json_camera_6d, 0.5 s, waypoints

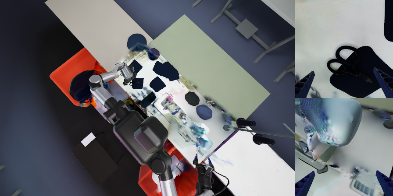R 472 498 1077, 26 -68 68, 95 32 -4, 103. L -172 -176 1332, 0 15 99, 73 -67 11, 103. Camera 1334, 0 -15 -99
{"right": {"position": [0.472, 0.498, 1.077], "rotation": [0.187, -0.659, -0.728, 0.948, 0.315, -0.043], "gripper": 0.103}, "left": {"position": [-0.172, -0.176, 1.332], "rotation": [-0.680, -0.725, 0.111, 0.733, -0.671, 0.108], "gripper": 0.103}}

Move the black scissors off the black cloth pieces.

{"right": {"position": [0.472, 0.498, 1.077], "rotation": [0.187, -0.659, -0.728, 0.948, 0.315, -0.043], "gripper": 0.103}, "left": {"position": [-0.173, -0.177, 1.339], "rotation": [-0.969, -0.246, 0.035, 0.248, -0.957, 0.150], "gripper": 0.103}}
